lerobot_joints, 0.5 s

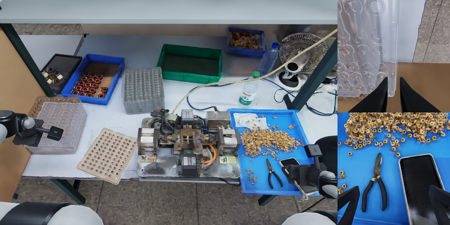R joints -56 77 -98 -80 87 -9 -13, 363 -455 100, 63 12 -77, 11 -99 -7, 89. L joints -51 70 -57 -72 -19 -4 -63, 421 539 174, 2 22 -98, -100 -2 -3, 15. Camera 19 29 877, 62 1 -78, 1 -100 0
{"right_j1.pos": -55.7, "right_j2.pos": 76.6, "right_j3.pos": -97.9, "right_j4.pos": -79.7, "right_j5.pos": 87.4, "right_j6.pos": -9.4, "right_j7.pos": -12.9, "right_grip.pos": 99, "left_j1.pos": -50.8, "left_j2.pos": 70.1, "left_j3.pos": -56.6, "left_j4.pos": -71.9, "left_j5.pos": -18.5, "left_j6.pos": -4.0, "left_j7.pos": -62.6, "left_grip.pos": 16}

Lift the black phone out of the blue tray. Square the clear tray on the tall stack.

{"right_j1.pos": -47.6, "right_j2.pos": 80.6, "right_j3.pos": -97.0, "right_j4.pos": -72.3, "right_j5.pos": 87.3, "right_j6.pos": -23.1, "right_j7.pos": -26.5, "right_grip.pos": 100, "left_j1.pos": -55.0, "left_j2.pos": 70.8, "left_j3.pos": -64.8, "left_j4.pos": -83.9, "left_j5.pos": -22.6, "left_j6.pos": 11.6, "left_j7.pos": -62.8, "left_grip.pos": 17}
